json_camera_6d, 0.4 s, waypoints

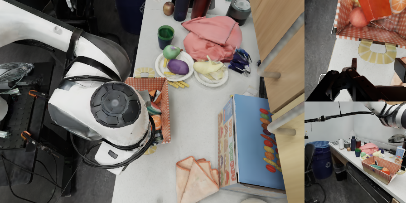R -38 137 597, 4 39 92, 97 -22 5, 64. Camera 749, 2 -46 -89
{"arm": {"position": [-0.038, 0.137, 0.597], "rotation": [-0.227, -0.893, 0.389, 0.973, -0.224, 0.053], "gripper": 0.064}}

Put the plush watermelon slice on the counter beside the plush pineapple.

{"arm": {"position": [-0.019, -0.008, 0.683], "rotation": [-0.692, -0.651, 0.312, 0.720, -0.652, 0.237], "gripper": 0.064}}
